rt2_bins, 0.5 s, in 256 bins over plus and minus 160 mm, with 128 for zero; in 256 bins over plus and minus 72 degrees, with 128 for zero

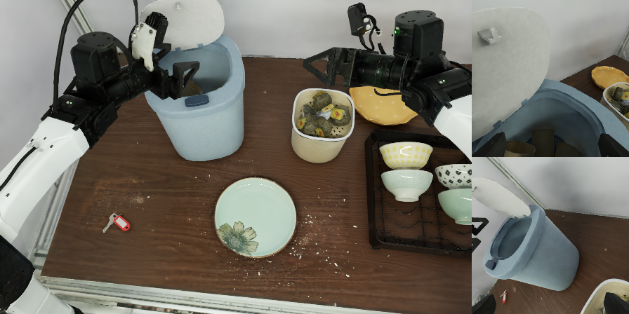R 497 -104 300, 50 78 -38, 51 -62 -60, 94. L 504 178 315, 74 -60 -31, -62 -78 2, 80. Camera -2 7 862, 46 8 -89, 4 -100 -7

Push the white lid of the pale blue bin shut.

0 129 127 129 128 128 128 0 129 128 129 128 128 128 37
